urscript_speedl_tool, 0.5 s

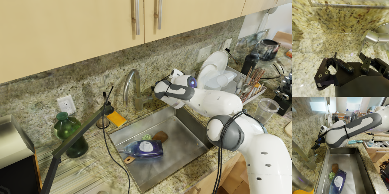R 74 748 955, -45 58 68, -83 0 -55, 89. Camera 867, 0 67 75, 100 0 0

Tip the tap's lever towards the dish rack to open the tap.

speedl(in_tool([-0.001, 0.001, 0.001, 0.00, 0.00, 0.00]), a=5)
rq_move(0)
